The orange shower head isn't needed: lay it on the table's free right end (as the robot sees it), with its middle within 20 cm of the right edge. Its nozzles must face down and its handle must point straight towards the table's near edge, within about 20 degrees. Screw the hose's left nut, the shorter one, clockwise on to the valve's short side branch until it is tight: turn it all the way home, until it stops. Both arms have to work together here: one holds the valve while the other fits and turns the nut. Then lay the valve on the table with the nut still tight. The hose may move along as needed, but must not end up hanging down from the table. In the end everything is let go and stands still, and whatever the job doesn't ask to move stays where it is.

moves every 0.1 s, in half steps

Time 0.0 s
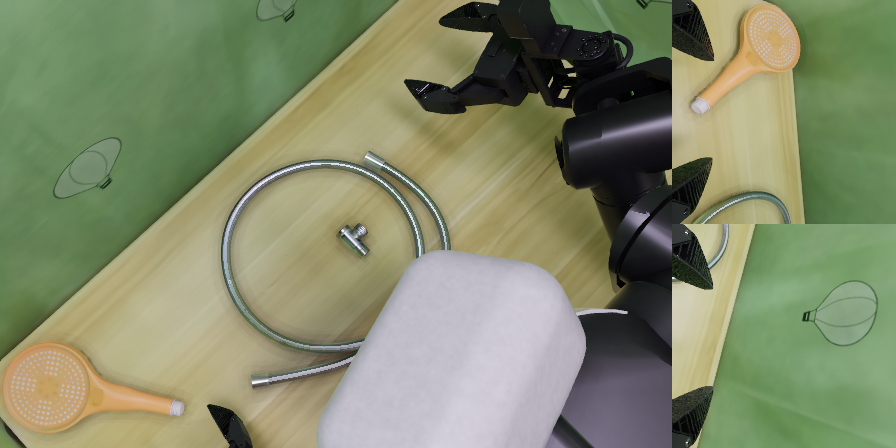C578 R529722353430558541550500586092e603712260 L448755236453558566582501558093e524682129

L493502502500494497472
L488504503499488494472
L472504511501476488477e486536522
L461508515501466483490e482554537
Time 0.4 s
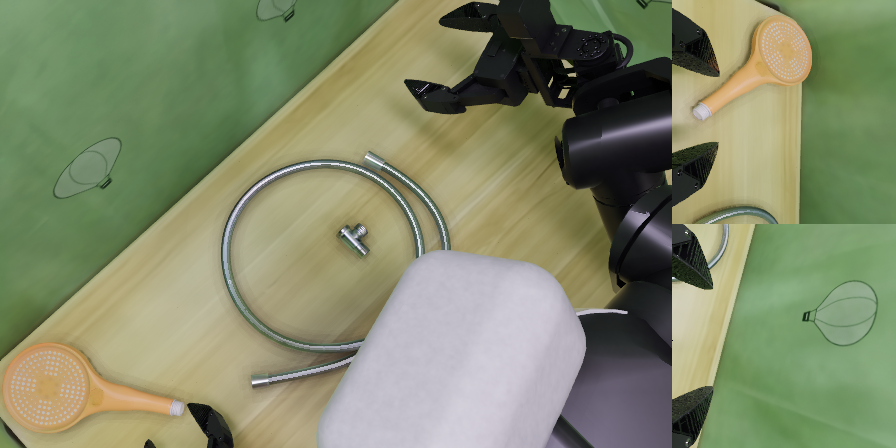C578 R529722353430558541550500586092e603712260 L444758236449563558573496569065e524688134

L450506522500460480500
L442506524501452478500
L436504524503450477500e496586618
L436508524503450477500e453574592
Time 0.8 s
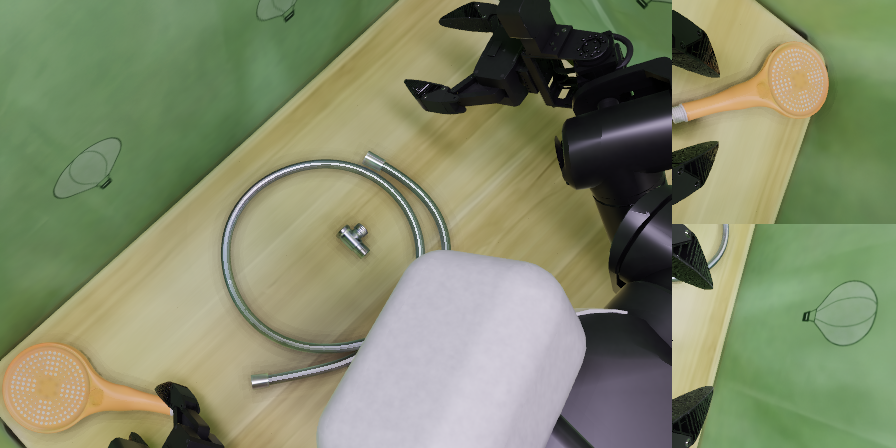C578 R529722353430558541550500586092e603712260 L434761239445574539544486589065e523703152

L437508517499456482500
L448512516499462482500
L463508512501472486500e453528539
L473504509500482493500e464516518
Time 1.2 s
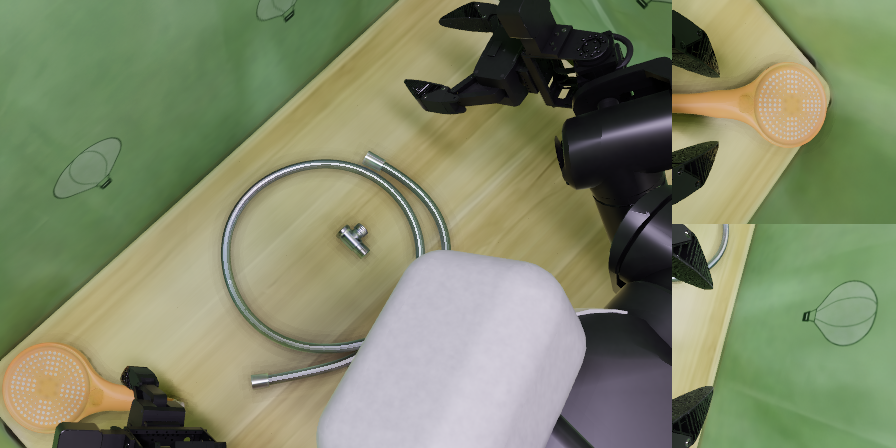C578 R529722353430558541550500586092e603712260 L425763241446580524518483597065e513712164

L488502503500492497500
L498500506
hold
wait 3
L496508502
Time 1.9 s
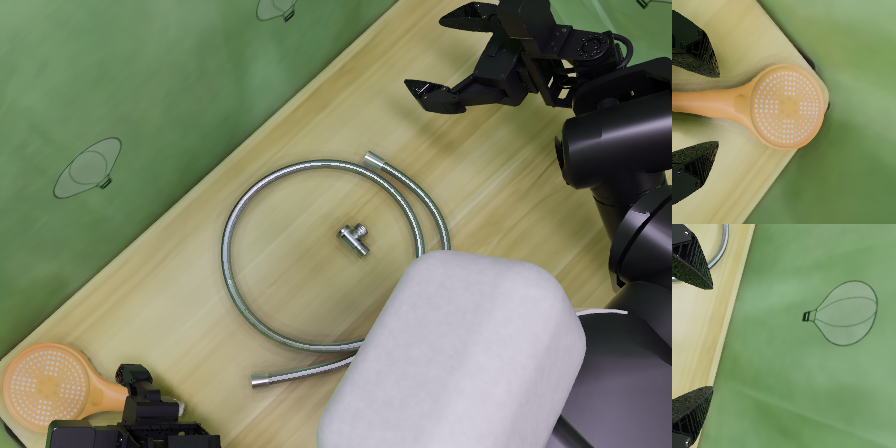C578 R529722353430558541550500586092e603712260 L424763242446581524516482597065e511712164

L492516504500502500500
L488530506500504500500e460498470
L484538508499506502500e449496464
L490540503497506500500
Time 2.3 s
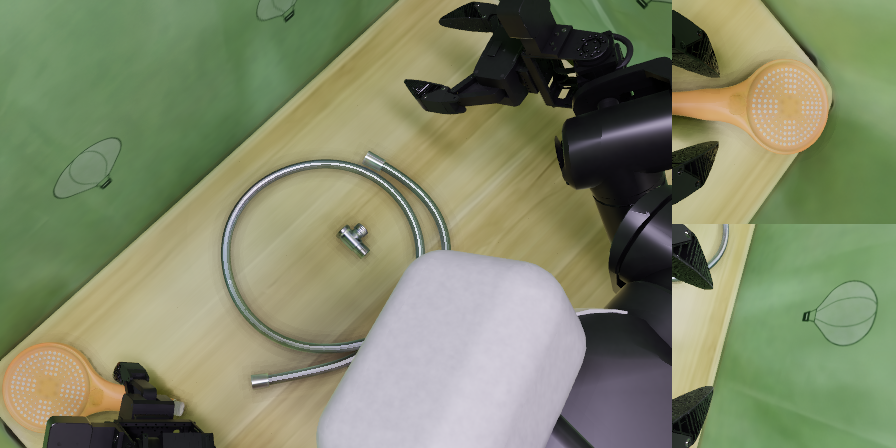C578 R529722353430558541550500586092e603712260 L422769243446581525518482597065e505712160

L498534503
L499530502e473494477
L502528501e465492471
L502524497
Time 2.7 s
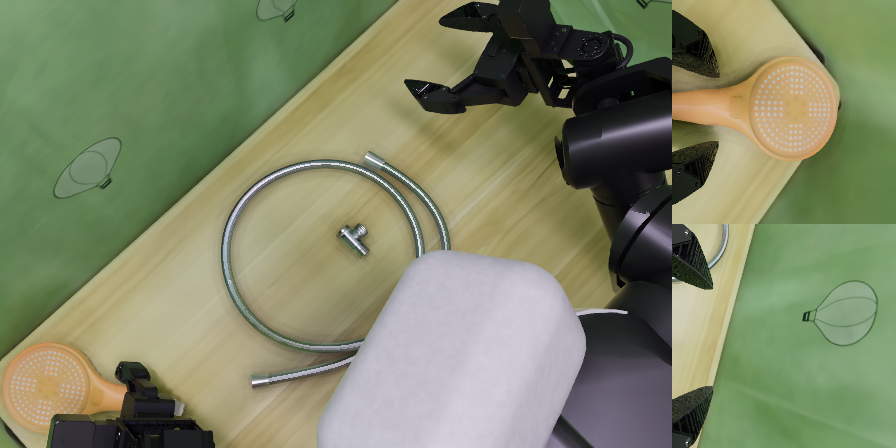C578 R529722353430558541550500586092e603712260 L421775243446581525518482597065e500711157

L504518501
L502508501e484496488
Le484496488
hold
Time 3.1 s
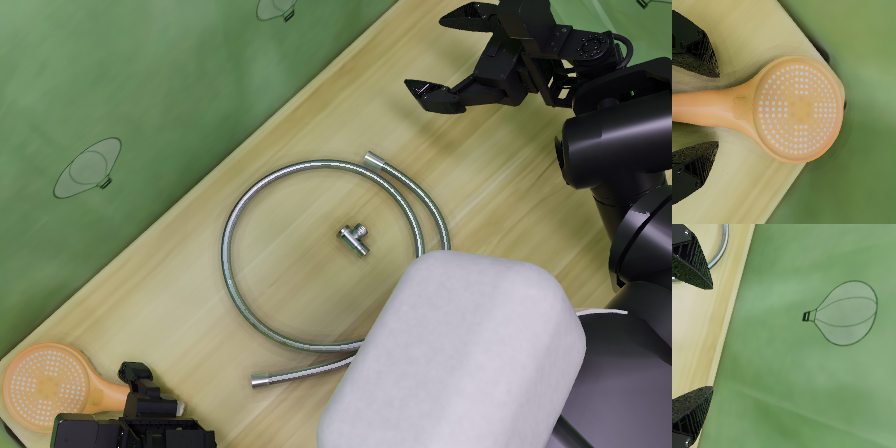C578 R529722353430558541550500586092e603712260 L421776243447581525519483597065e498711156

hold
hold
hold
R500500500500500500467 L500500500500500500460
R500500500500500500467 L500500500500500500460
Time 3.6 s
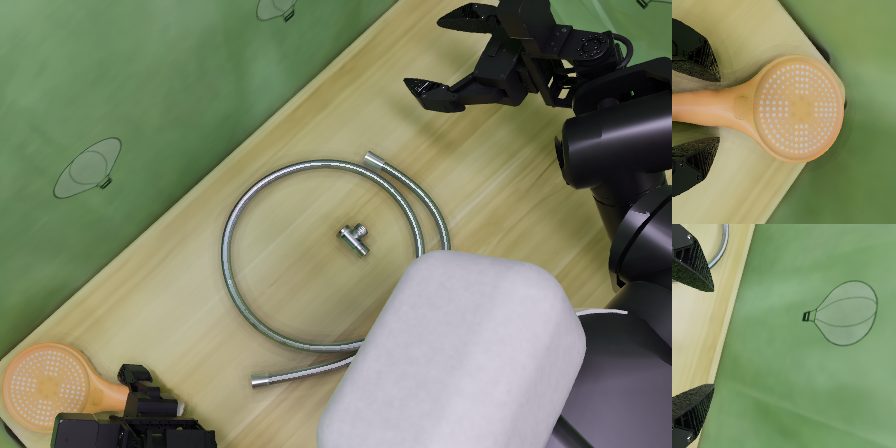C578 R529722353430558541550500586081e603712260 L421776243447581525519483597047e498711155

R500500500500500500472 L500500500500500500460
R500500500500500500486 L500500500500500500462
L500500500500500500462
L500500500500500500462
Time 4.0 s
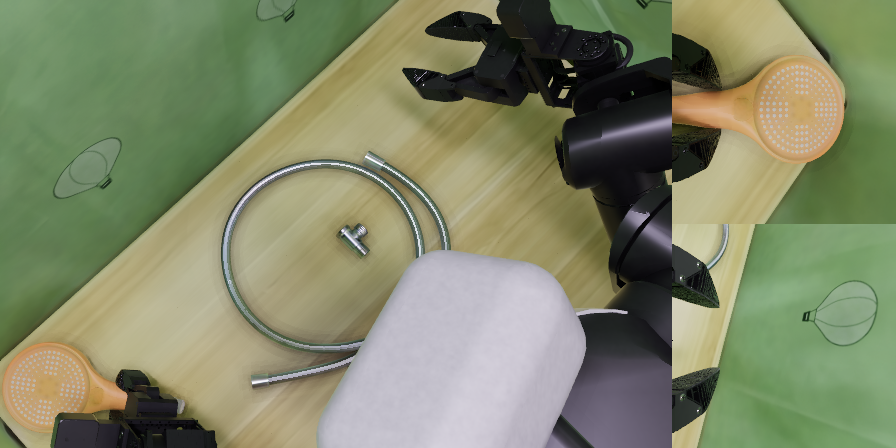C578 R529722353430558541550500586060e603712260 L421776243447581525519483597039e498711155

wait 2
R496502492496500502500 L500490500
R493504482491500506500 L500480500
R482504464482500511500 L504460505504502501490
R479506451476500515500 L507446508508502499490e478488473
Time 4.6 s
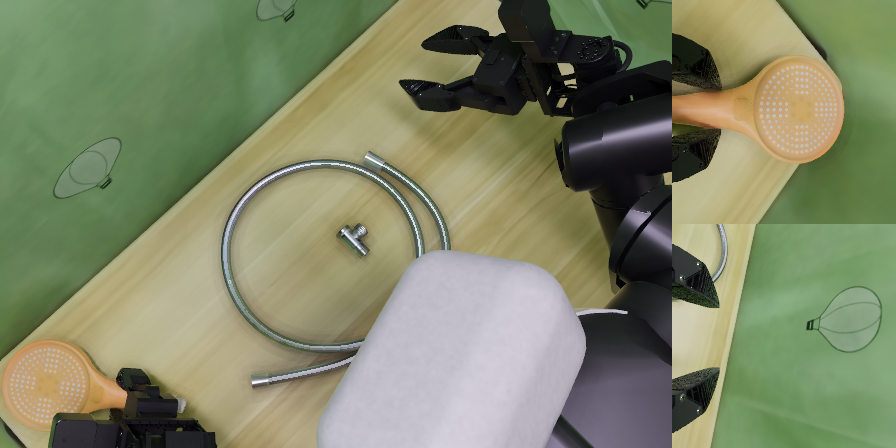C578 R527723348427558535550511586060e601712258 L423771244448581527519480596039e497710154

R470508437469500521500e481504475 L522440517516506492490e479482461
R467512425462502524500 L535438527523512490490
R471514423462502524500 L552446537532514484490
R467514417461502525500 L560456543540514480490
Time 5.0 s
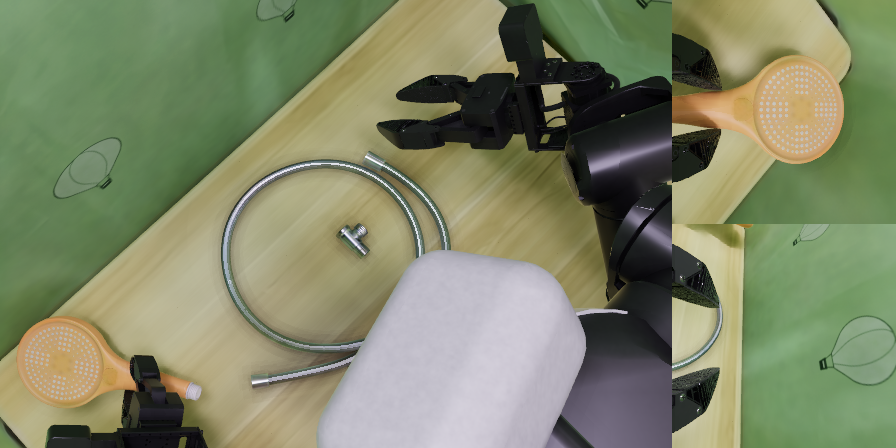C578 R519725331416551520545542579060e599712252 L433760252461579548524459588039e496706147

R478520423459504521500 L566462542541516479490
R476522416453502525500 L567462541540516477490e508476463
R473522407449502527500 L567462544540516477490
R475524408448504526500e554464453 L567464544541516479490
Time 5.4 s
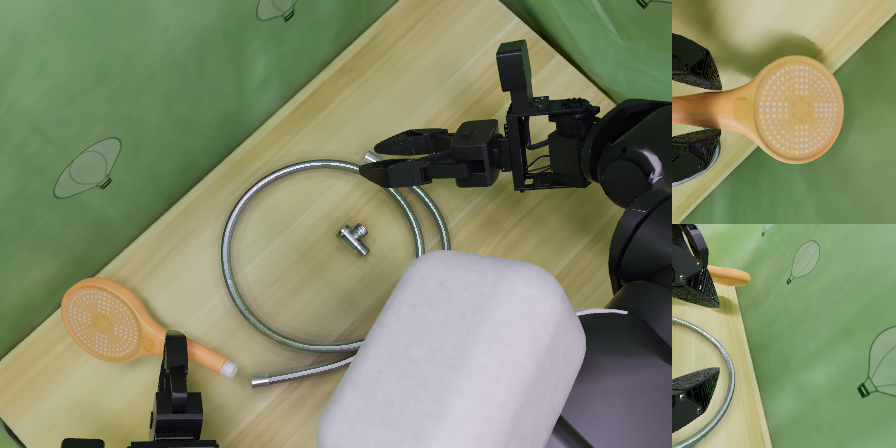C578 R512727315408539507535571562060e606708246 L448752263481564574524429567039e499702141

R476528409450502522500 L569468542541516479490
R472528411456500522500 L570468543540518477490
R468522413457500523500e531468463 L571468546541518476490
R469524409455500523500e529470469 L571466549541518476490
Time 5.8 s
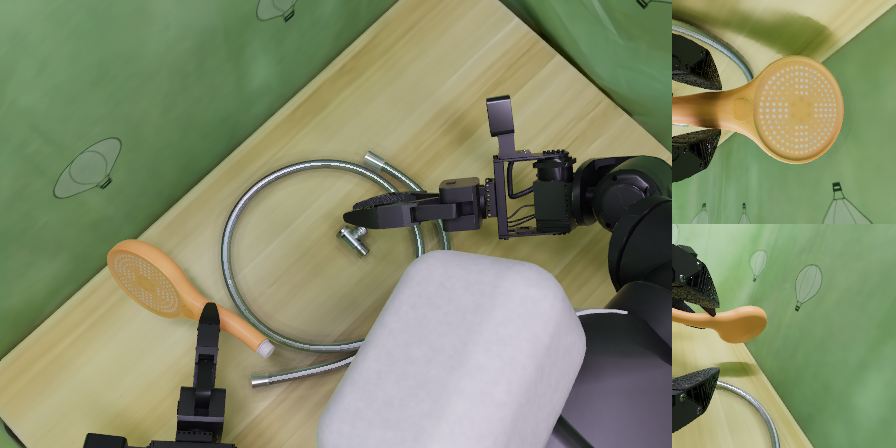C578 R505730298403522498520591536060e612702237 L463744272501539592517409539039e499702141

R471526410456500522500 L572466547541516476490
R468522410457498523500 L572464550544516475490
R471514425463500522500e510488487 L565470544537516478490
R477514435467500517500e512490494 L555474540532514481490
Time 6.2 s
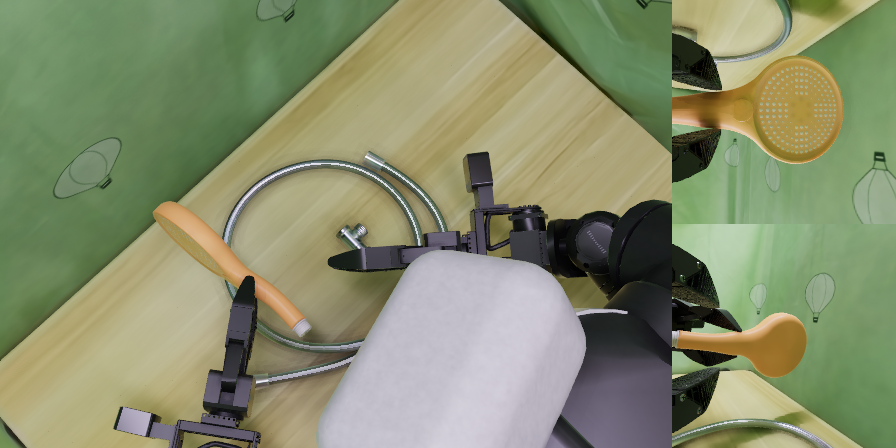C578 R499734283400505495504600509060e614699233 L476737282516510598504401510039e498706146

R485514451477498510500 L538478529522510487490
R489508469487498508500 L525488519513506492490e485508514
R495502486495500504500e514496508 L510490510508502496490e488502503
R498500496e517496511 L506496502
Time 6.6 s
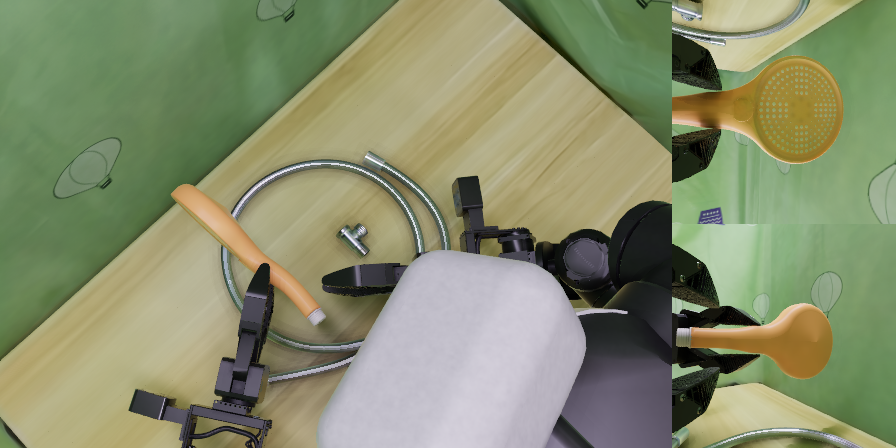C578 R497735278400500494500600501060e615699233 L481736285520501598499400501039e496707149

R502502494 L502496501
L500494500
L500494500
L499494502
L499496502
hold
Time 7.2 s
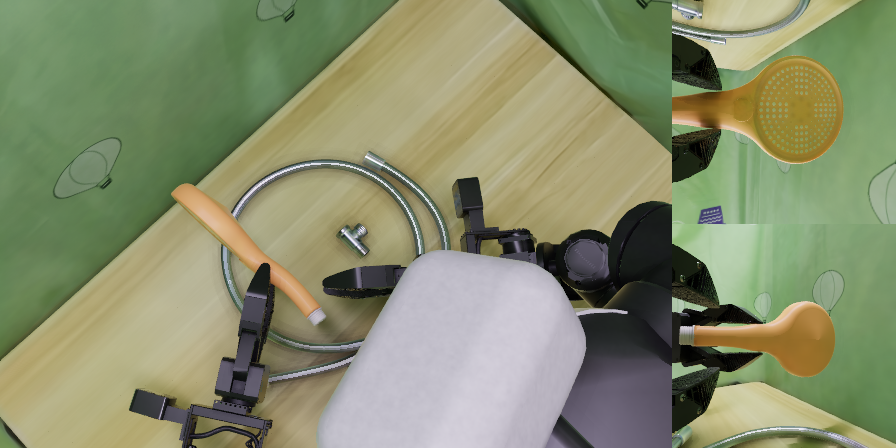C578 R498735277400500494500600500060e616698234 L481735285520500598499400501039e496707149

hold
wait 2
R490500500
R480500500
R463498499e500512523
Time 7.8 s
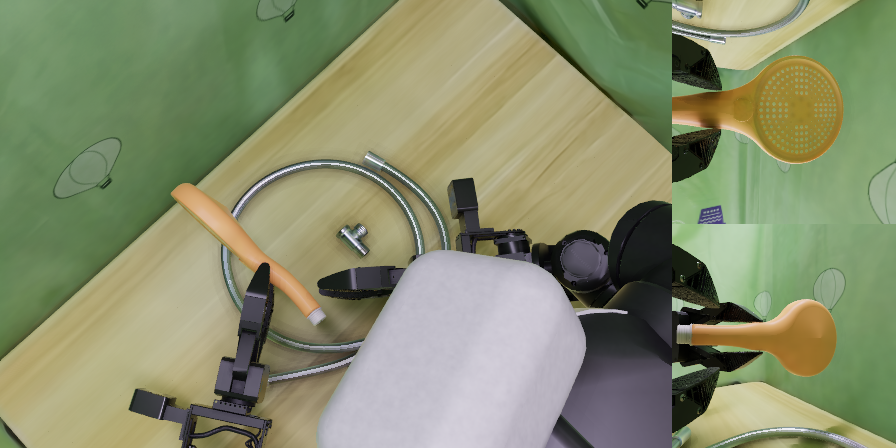C578 R495735277400501494501600500060e615699234 L481735285520500598499400500039e495707149

R450500500e500516530
R453498489
R459496494
R473498499e503508525
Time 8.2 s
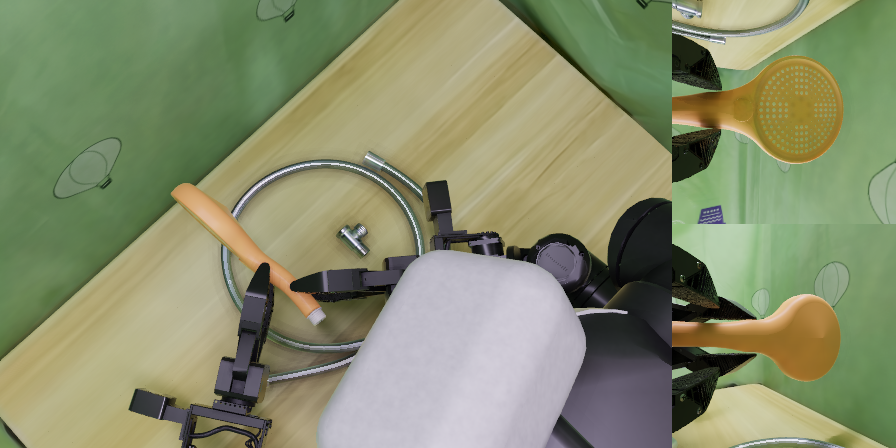C578 R487735277400500494500600500060e614702238 L481735285520500598499400500039e495707149

R482498501e516504535
R492502494
R497500498
hold
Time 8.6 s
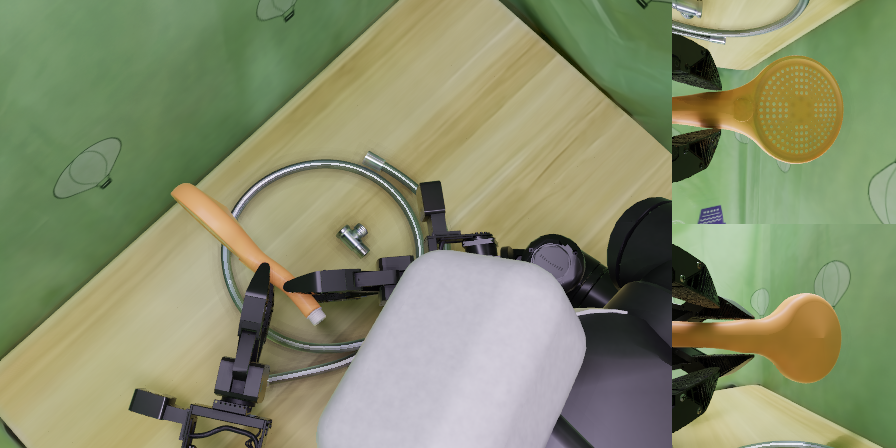C578 R485735276400500493500600500060e616702242 L481735285520500598499400500039e495707149

hold
hold
R499498502500500500460
R499498502500500500460
R499500502500500500460
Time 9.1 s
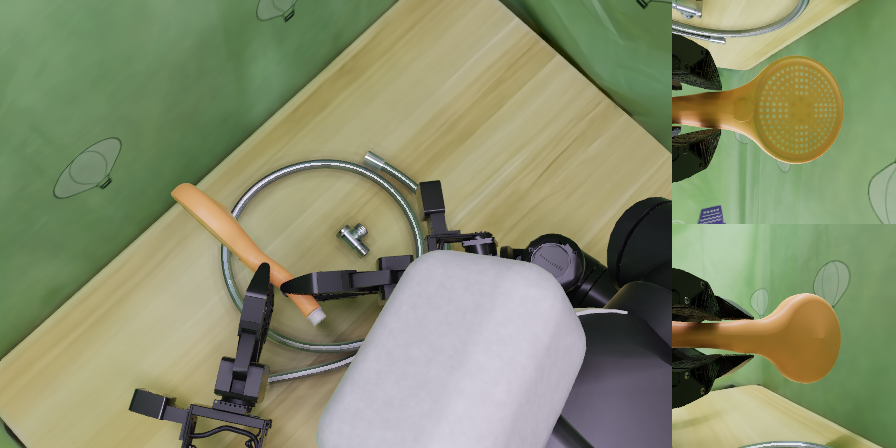C578 R485735276400500494500600500031e616702242 L481735285520500598499400501039e495707149

R500500500500500500466
R500500500500500500472
R500502500500500500472
R500502500500500500472
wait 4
L501498498500500500533
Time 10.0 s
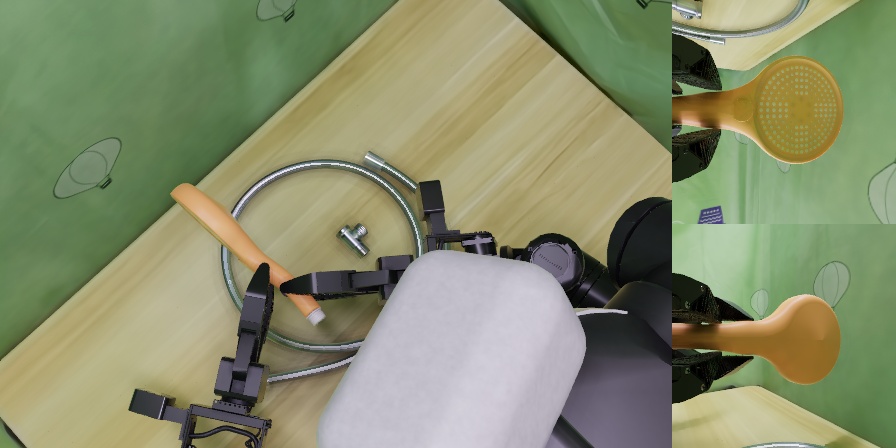C578 R485735276400500493500600500028e616702242 L481735285520500598499400501040e495707149

L501498498500500500533
L500498500500500500529
R499492502 L500504500499500502513
R499492502 L500506500
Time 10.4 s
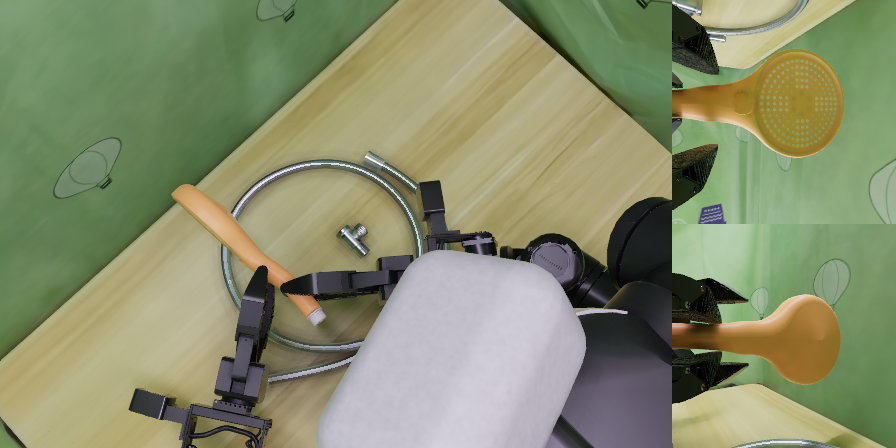C578 R485736276400501493501600500028e616702242 L481735285520500598499400500070e496707149

R500496500 L500504500
hold
hold
R505498504 L498502493
R510498510 L496502485
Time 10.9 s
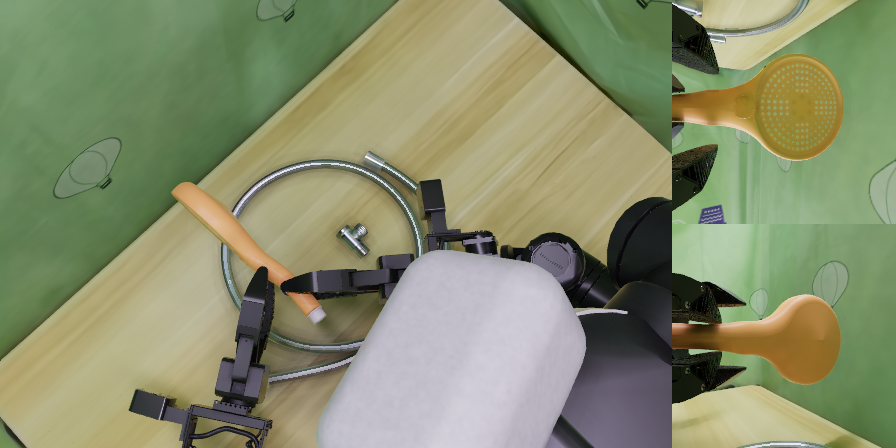C578 R486735277400500494500600500028e617702243 L481735284520500598499400500071e495707148

R529504525502500497490e538486539 L493502470
R546508535508500493490e554478551 L491500458499502502500
R569518545516498485490 L495504461496506509500
R583520556520498480490 L497506468494510518500
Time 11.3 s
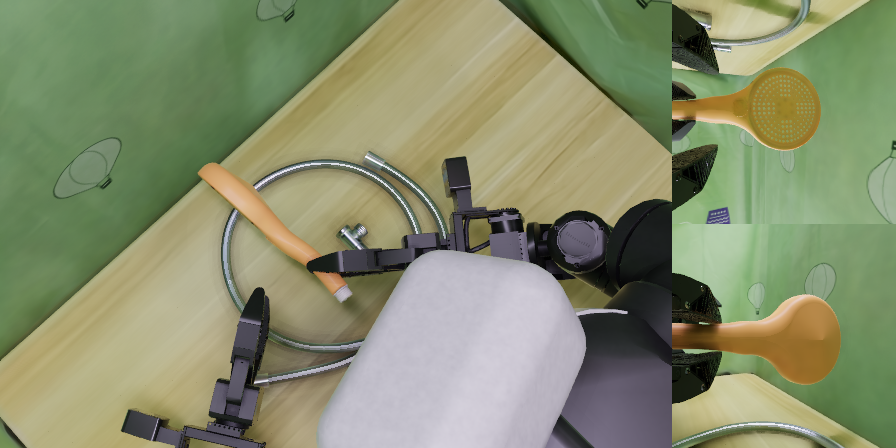C578 R496737286400507494506600508028e626697251 L480736277522503597504400502071e493704144

R596526568527500475490 L504508485493516530500
R604530569532500471490 L508510499489520537500
R607530571534498468490 L510508513489522542500
R607528571533498470490 L514508518487526543500
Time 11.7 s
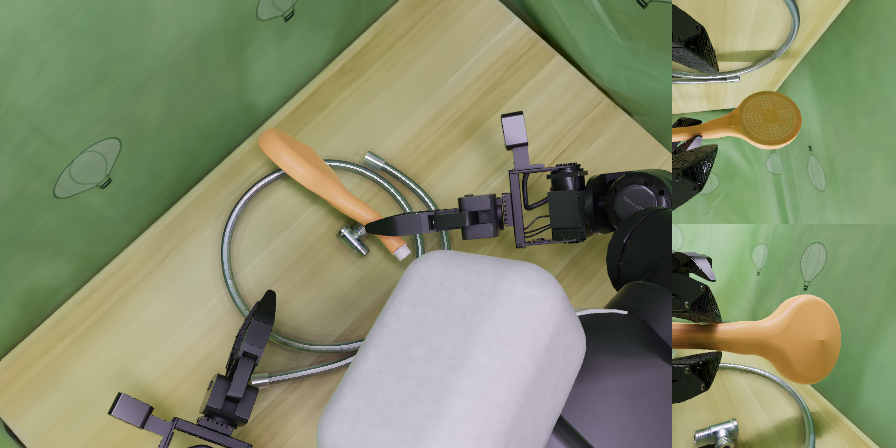C578 R517742300404528497525592530028e638687256 L481739277533519593531405509071e485703143

R607528574533500470490 L515508519486526545500
R607530574533500470490e531452499 L514508521488526546500
R606528573533498470490e524458495 L517508521489526544500
R606526573533500470490 L516508522489526544500
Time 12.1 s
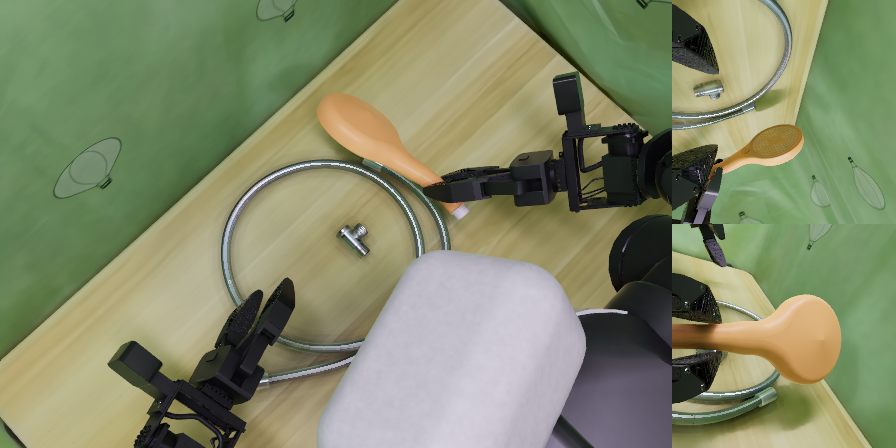C578 R538748315412547505543575550028e644677257 L484743281539541583561422510071e474704150

R607526571533500470490 L517508521489526544500
R607526571533500470490 L516508522489526544500
R607526574533498470490 L514508521487526543500
R608526572532498471490 L514508521487526543500
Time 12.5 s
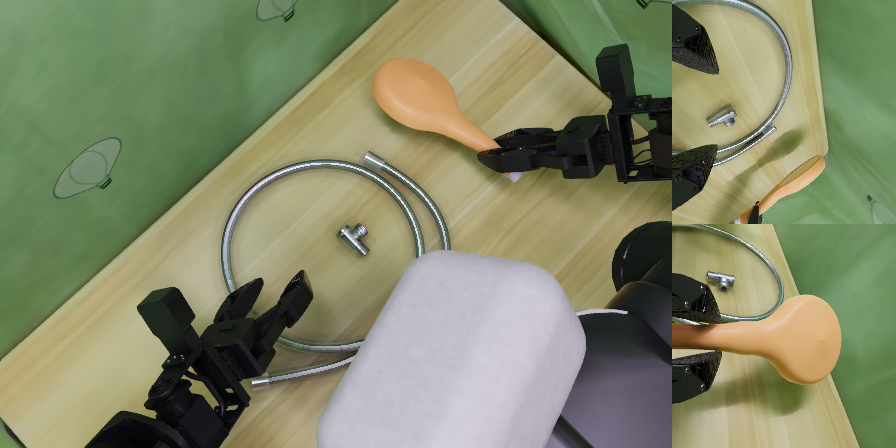C578 R559753330423562518556550566028e647670256 L486746285536561570584446504071e464706162

R608526572532500471490e501492486 L516506525489526544500
R608528572531500469490e498500483 L519506525489528544500
R603524576532502471490 L519506525489528544500
R600522576533500473490 L516508525487526543500
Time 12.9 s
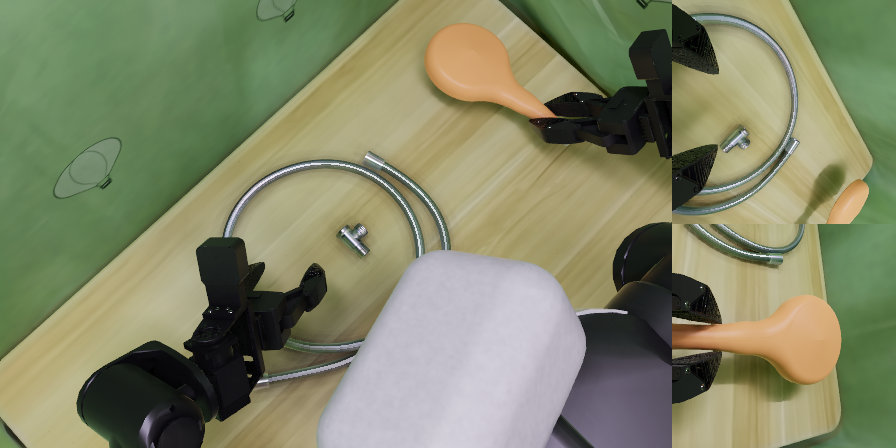C578 R581758345438571534563520575028e648669254 L488749288524578557597477491071e459707180

R591534562525500477490 L526510525488528539500e469484600
R580542551520502480490 L531514529491532536500e465474596
R551550536514500488490 L536532522491538531500
R533556525508500493490 L553536526493542522500
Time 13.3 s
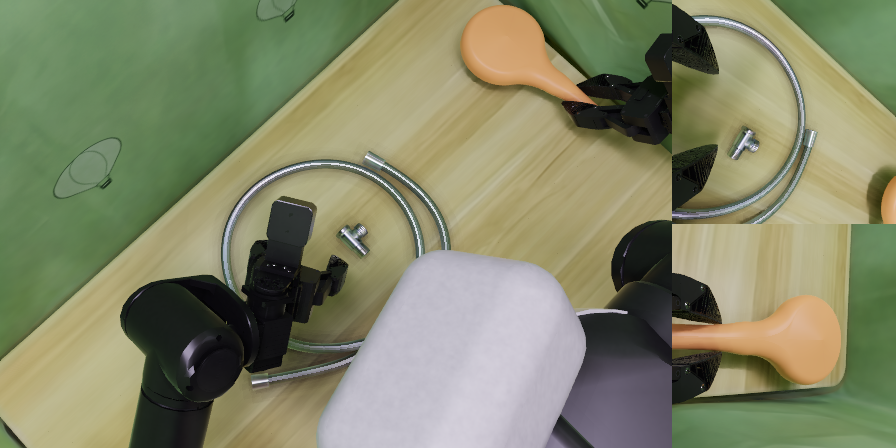C578 R595767354446572543564502577028e646672256 L495754294517586548595498469071e454703200

R516552515e483540512 L569544525492548514500e459446587
R509546512e483538509 L575548527492552511500e456430595
R501530508 L557550521495546514500
R502522504 L552544517496540509500
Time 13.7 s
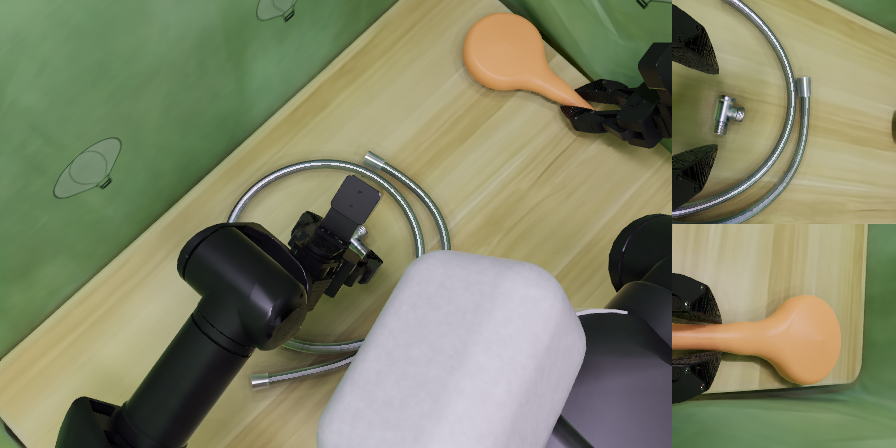C578 R597776356447573544564501577028e644678258 L509762300526589537580502440071e449693216

R500512503 L538532509495528506500
R500508503 L521522509498516506500
L510512503499508502500e497480520
L501504498e493486510
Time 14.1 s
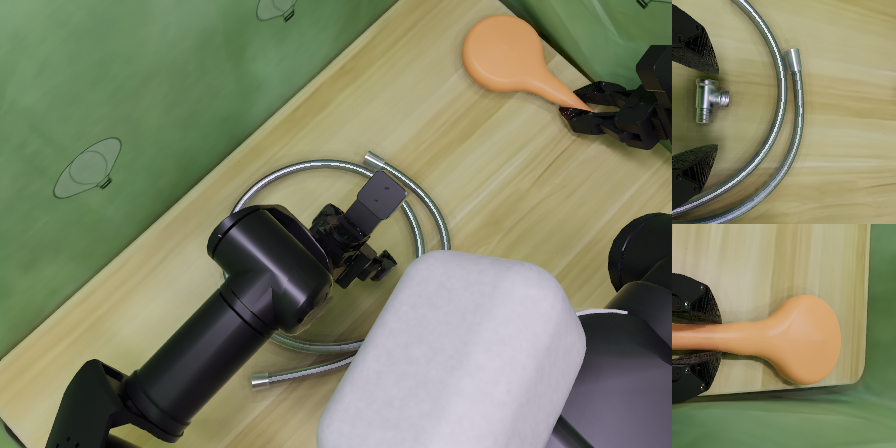C578 R597777356447573544564501576028e643679258 L515766301528590533572503431071e449688224

L493502500
L496502499
L496502499
L496502499
L497502498
hold
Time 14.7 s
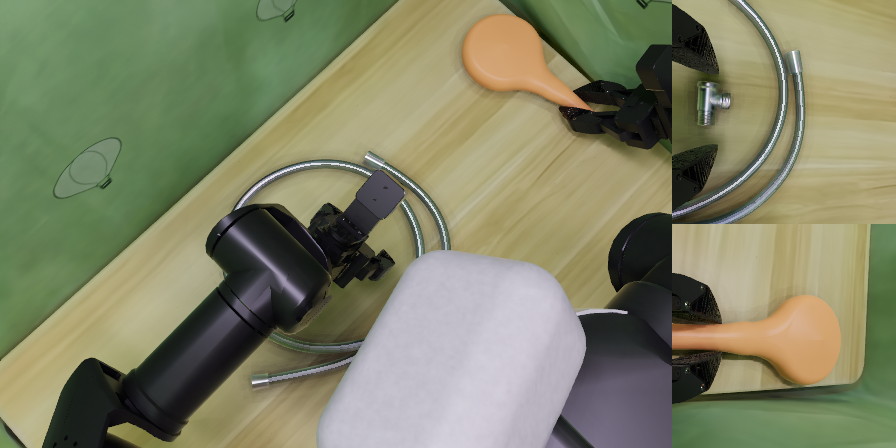C578 R597777356447573544564501577028e643679258 L514766301527590533572503431071e449687224

hold
hold
hold
R500500500500500500527
R500500500500500500527
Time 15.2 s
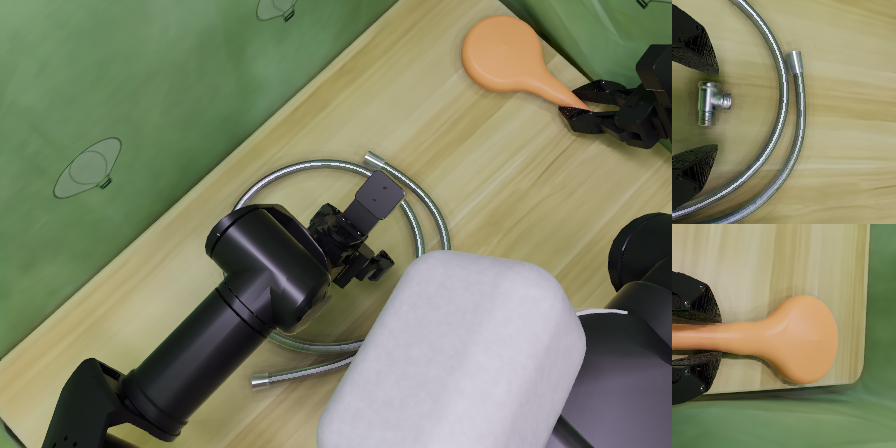C578 R597777356447572544564501577036e643679258 L514766301527590533572503431071e449687224

R501500498500500500524
R501502498500500500511
hold
hold
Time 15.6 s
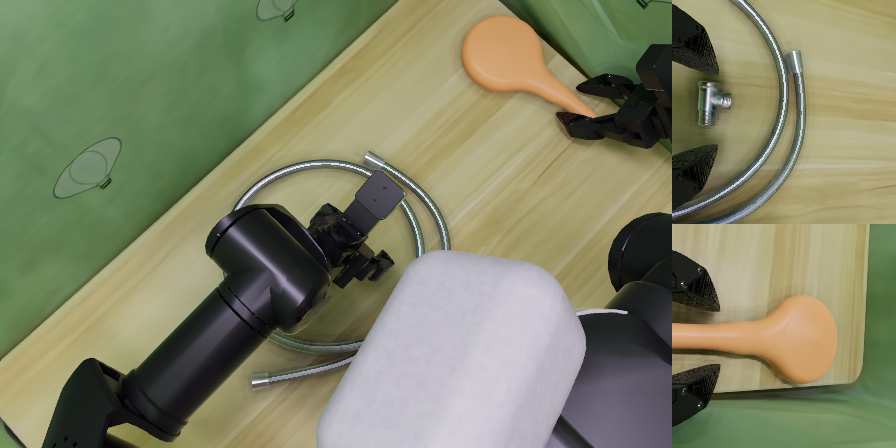C578 R597777357447572544564500577053e643679258 L514766301527590533572503431071e449687224

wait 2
R502492497 L496508499
R502484497 L491514498
R506466495 L487526498500502500500
R507452490 L481534498
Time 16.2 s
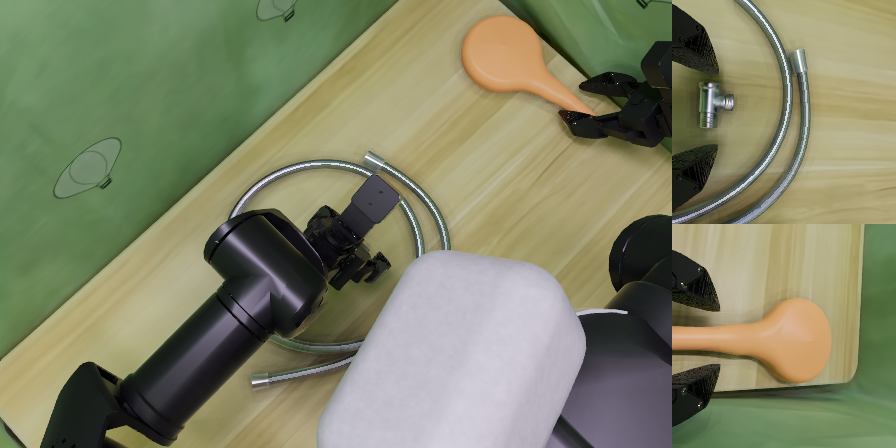C578 R597772356447572544564501577053e645676257 L512770301528590533572503430071e448688223

R493442482498496499500 L484536498
R478440476498494496500 L491534498
R447446467498488493500 L497530500
R423454459498484493500 L500528497
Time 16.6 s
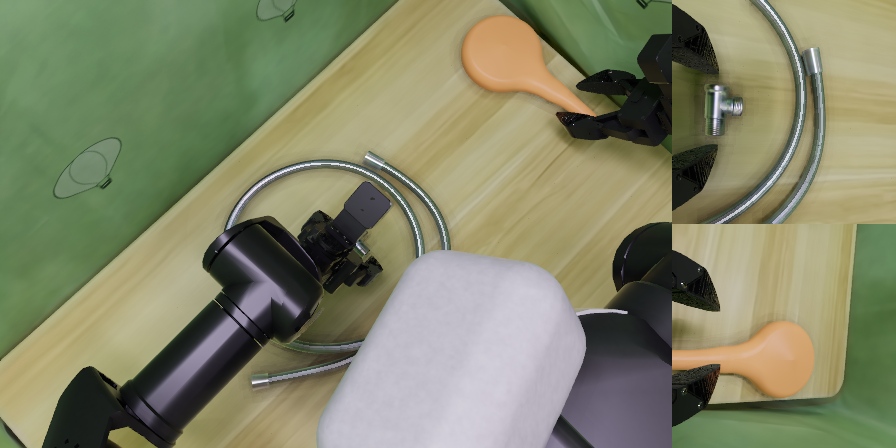C578 R589761350447575540560500580053e648669254 L510776300527590533572504430071e448688222

R397456454498480493500e506488505 L501518498
R389460451496478492500e502498517 L503512500
R381458455498476493500 L503506502
R379458454498476493500 L503502502
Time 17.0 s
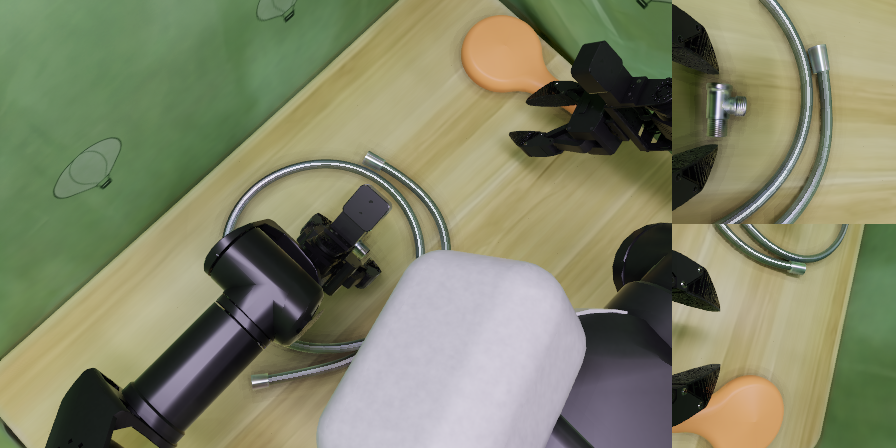C578 R568754340447580529547500588053e648668259 L510779300527591533572503431071e448689221

R393464456496480495500 L506498502
R405466463498482496500 L505498504
R434476475500488497500
R454480485500490500500e488524526
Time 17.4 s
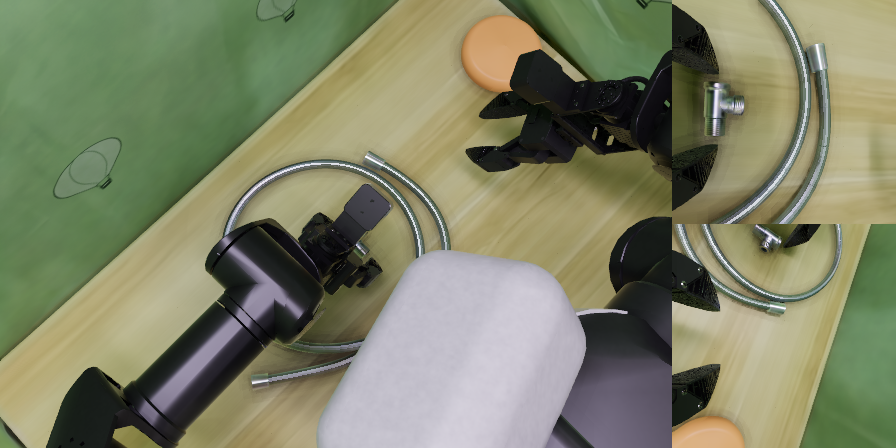C578 R552749333447582522538500593053e647671269 L510779300527590533572503430071e448689222

R479492494
R489494502
hold
hold
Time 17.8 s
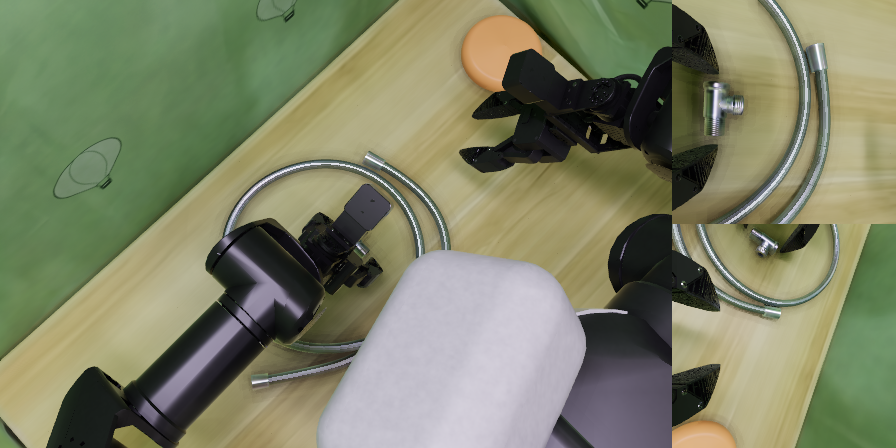C578 R550748333446582521537500593053e646673270 L510779300527590533572503430071e448689222

hold
R500500497500500500489 L500500500500502500460
R500500497500500500489 L500500500500502500460
R500502500500500500491 L497500500500500503460
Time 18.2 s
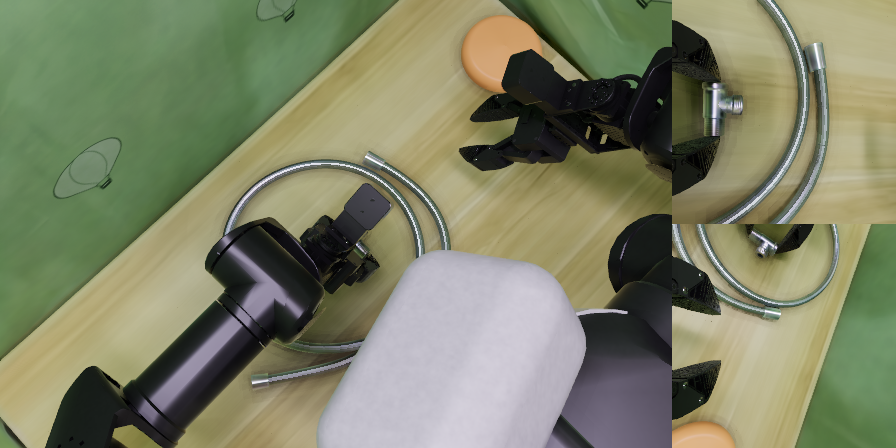C578 R550748333446582521536500593045e646673270 L511778301528590533571503430054e448689222

L498502499499500502460
L500502497500500500460
L500500497500500500460
hold
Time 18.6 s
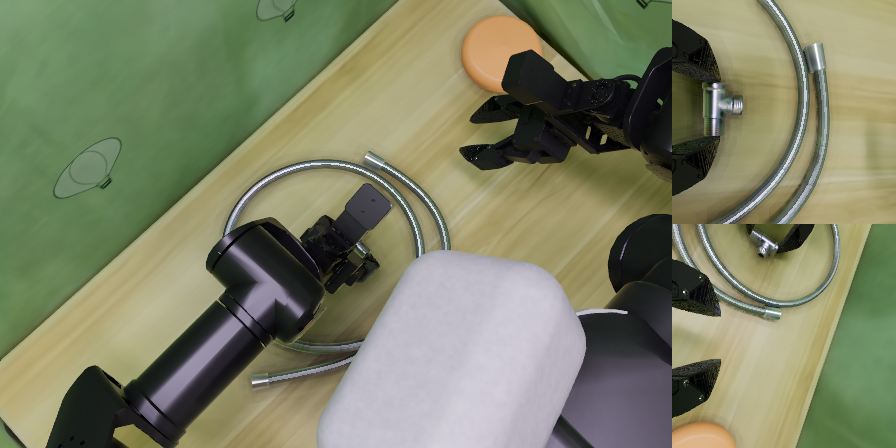C578 R550748333446582521537500593043e646673270 L511778301527590533571503430054e448689222

L498492499
L500482500
L494462498503502500490
L486448495
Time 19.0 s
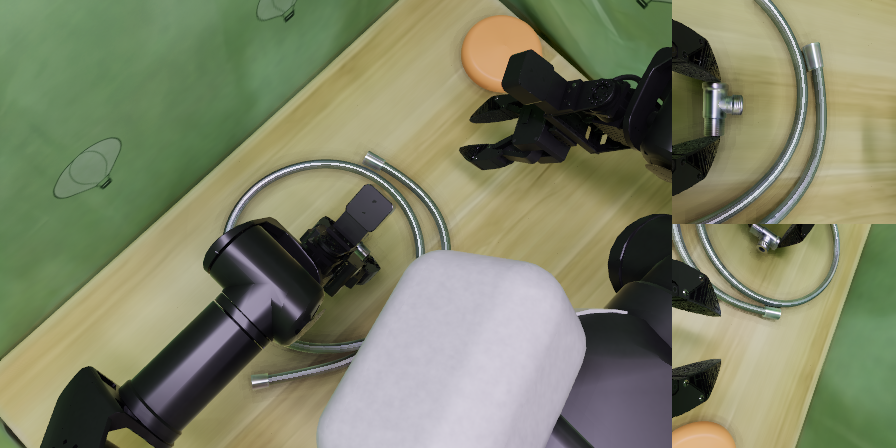C578 R550748333446582521537500593043e646674271 L510774299528591532571503429054e446687220

R489500492500498497500 L466442479507506500490
R476500482501496496500 L451440468511512498490
R446496462499490494500 L428452446514516501490
R427496447496486492500 L415464430516518502490
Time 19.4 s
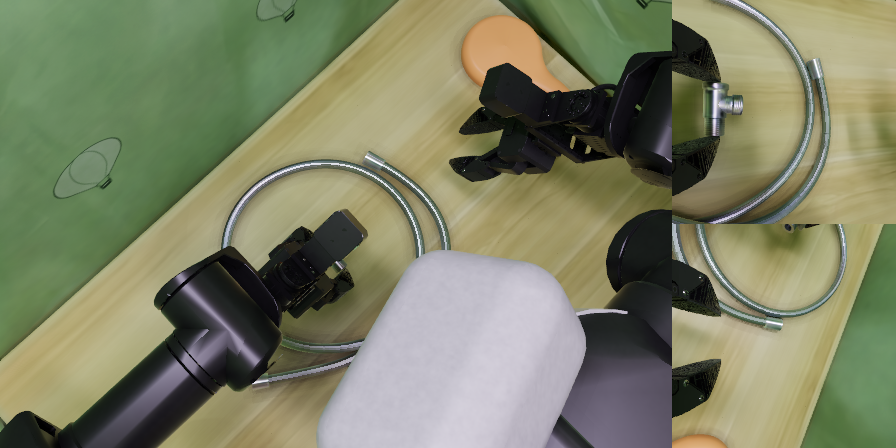C578 R545750327450585518533499594043e642678276 L500763291532587537564509423054e434678208

R401490435499482492500 L409474418516520502490
R388490430500480490500 L406476416516520502490e452440355
R375486423499476492500 L407478411515518504490e472446348
R369482428499476494500e361546630 L408480413516516505490
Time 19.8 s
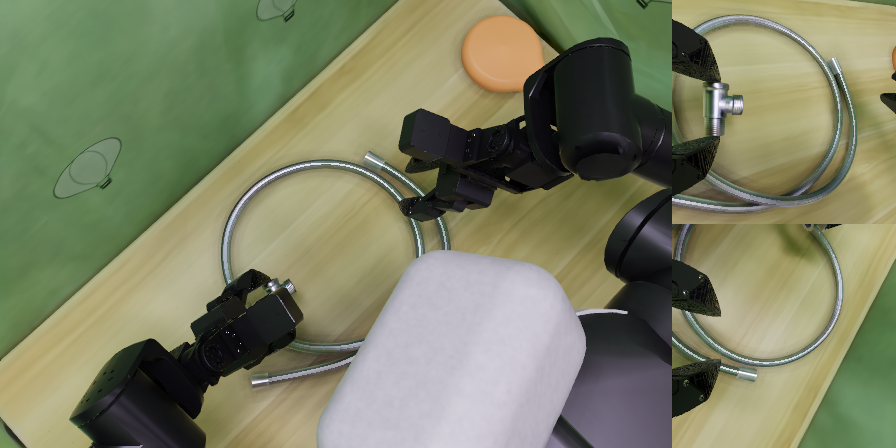C578 R525749313455589511522499598043e623695292 L481758275536583543551521417054e425666180

R381492425498476486500e351516640 L407482414515516506490
R372494410497474480500e330496647 L404486412513514510490
R366494406499472479500e309484636 L401488415512512514490
R373500406501470476500e298476610 L402490418511512518490
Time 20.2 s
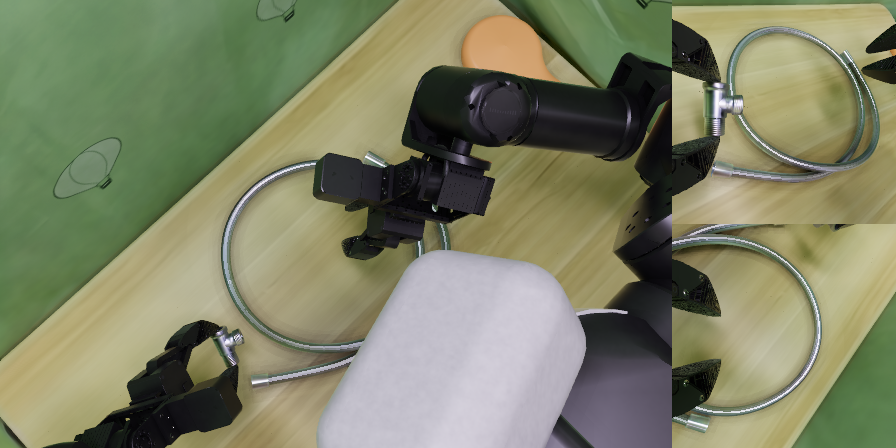C578 R504748297461592503509501600043e599697311 L463754258535581547537534414054e428656156

R389510408501472486500e334488557 L413492429508510519490
R404514412500476500500e383502512 L426494439506508515490
R434524412497482520500 L449494458504504511490
R452534408493484532500 L462496474502502507490
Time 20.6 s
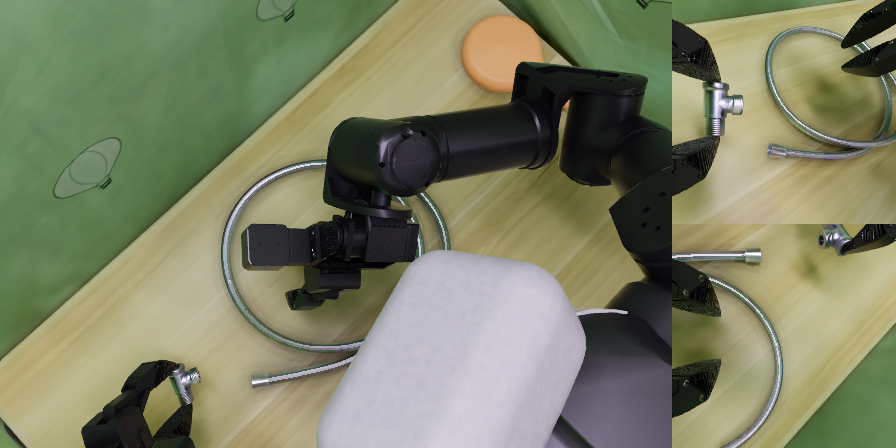C578 R485753280456590497494501600043e580699313 L451753247531582549529541413054e433651145

R472542398488486539500e581526459 L486496489
R475542401487488543500e596500480 L490500497
R497532428494488528500e568494489
R501536416491486528500e560498480
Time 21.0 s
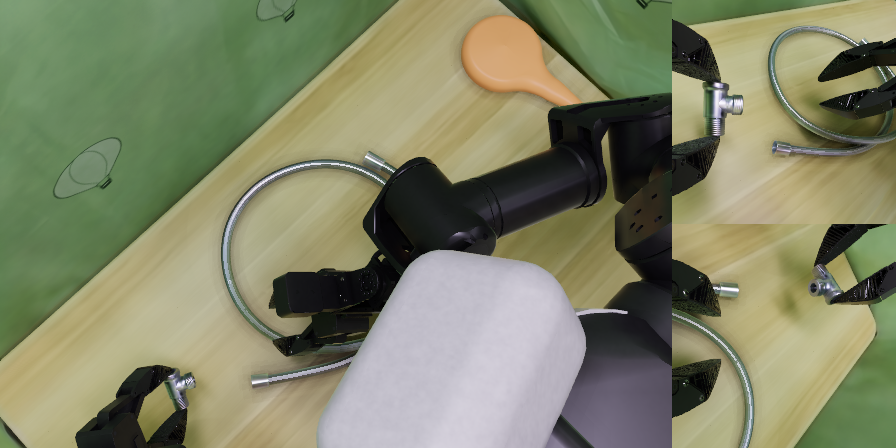C578 R478758266434574489487504599043e594702307 L449753246530582549528541413054e433650144

R481540410490486540500
R500558404489486534500
R503556414491488528500
R502542444495492519500
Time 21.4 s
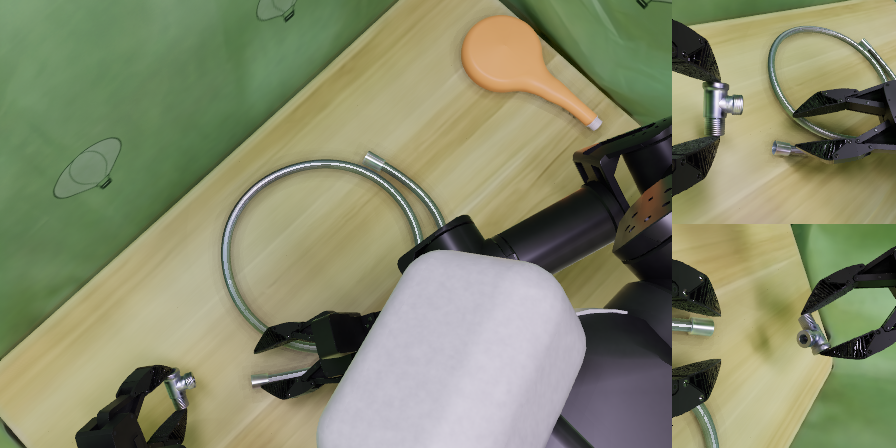C578 R475766250418553479478504597043e601703301 L449753246530582549528542413054e433650144

R501528458496496512500
R499512482496498505500
R503508490
hold
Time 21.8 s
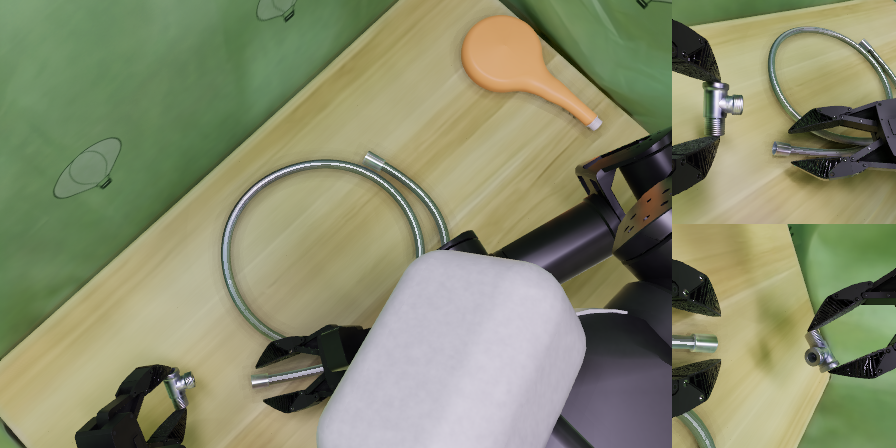C578 R475768246416550477476505597043e601704298 L449753246530582549528542414054e433650144

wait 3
R494506501
R490512503
R489522504
R488528506
